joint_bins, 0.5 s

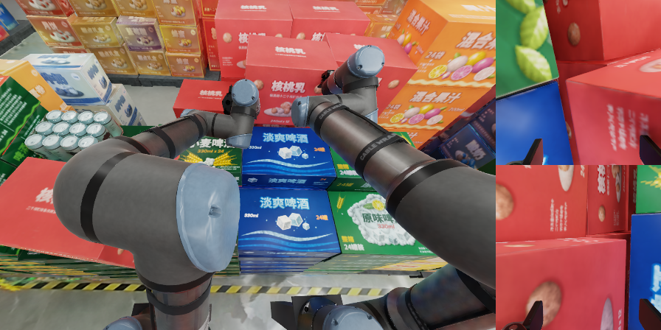R joints -84 -106 -96 -31 84 97, 732 -333 1181, 60 -3 -80, -80 5 -60, 88. L joints -104 -122 -89 -22 90 -91, 745 -70 1085, 59 -14 -80, 78 -19 60, 87. Camera 90 -10 1671, 56 -4 -83, -4 -100 2

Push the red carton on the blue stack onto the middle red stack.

128 125 131 127 128 128 255 128 126 132 126 128 128 255
